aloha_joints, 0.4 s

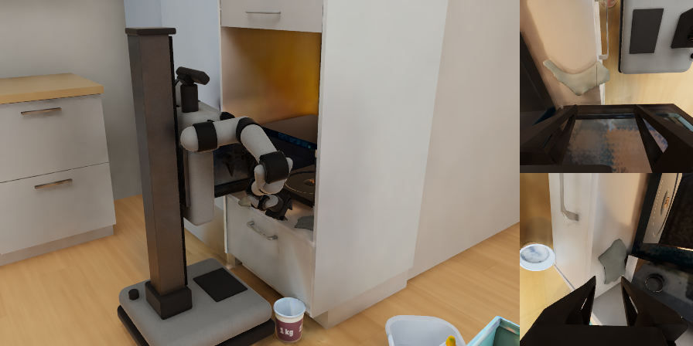R joints -4 86 -69 -148 -45 47 2, 300 -167 75, 73 16 -67, 65 14 75, 41. L joints -55 72 -75 -142 -6 57 -58, 302 167 152, 0 -3 -100, -100 3 0, 89. Camera -739 -1424 840, 55 76 -34, 81 -58 0
[-0.958, 1.257, -1.306, -2.475, -0.098, 0.996, -1.004, 0.99, -0.078, 1.502, -1.198, -2.581, -0.787, 0.828, 0.028, 0.45]

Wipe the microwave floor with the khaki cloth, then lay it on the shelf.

[-0.958, 1.257, -1.306, -2.475, -0.098, 0.996, -1.004, 0.99, -0.081, 1.503, -1.195, -2.577, -0.785, 0.829, 0.020, 0.47]
